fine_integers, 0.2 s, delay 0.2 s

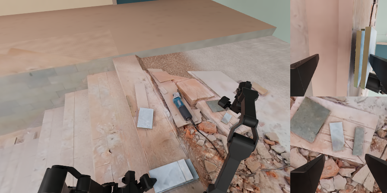R 461 -551 112, 24 -24 -94, -72 -69 -1, 69. L 93 -58 1, 41 -74 -54, 19 -51 84, 86. Camera -84 -51 828, 69 3 -73, 4 -100 -1
46106,-55122,11240,27345,-11730,4891,6905,9329,-5779,132,21102,4531,3436,8600

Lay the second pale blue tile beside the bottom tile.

46092,-55111,11235,27341,-11752,4904,6991,8388,-3068,-113,21359,4488,3435,8600
